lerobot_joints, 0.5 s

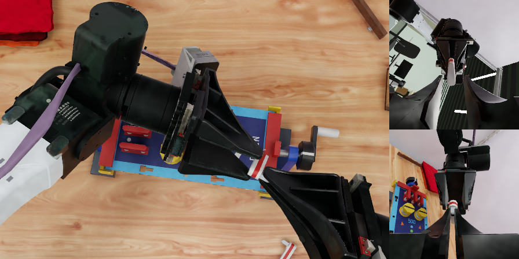R joints 30 41 23 31 -43 -44, 200 -82 303, 28 95 17, 54 -30 79, 5. L joints -34 97 74 -8 70 -97, 231 -54 297, -28 -94 -18, 55 -31 78, 29. Camera 148 -1 755, 24 0 -97, 0 -100 0
{"right_j1.pos": 29.7, "right_j2.pos": 41.3, "right_j3.pos": 22.7, "right_j4.pos": 31.0, "right_j5.pos": -43.4, "right_j6.pos": -44.3, "right_grip.pos": 6, "left_j1.pos": -33.8, "left_j2.pos": 97.1, "left_j3.pos": 73.7, "left_j4.pos": -7.9, "left_j5.pos": 70.1, "left_j6.pos": -97.1, "left_grip.pos": 33}

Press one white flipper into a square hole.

{"right_j1.pos": 29.7, "right_j2.pos": 41.2, "right_j3.pos": 22.7, "right_j4.pos": 31.3, "right_j5.pos": -42.8, "right_j6.pos": -44.4, "right_grip.pos": 0, "left_j1.pos": -33.8, "left_j2.pos": 96.9, "left_j3.pos": 74.1, "left_j4.pos": -8.7, "left_j5.pos": 69.9, "left_j6.pos": -96.4, "left_grip.pos": 0}
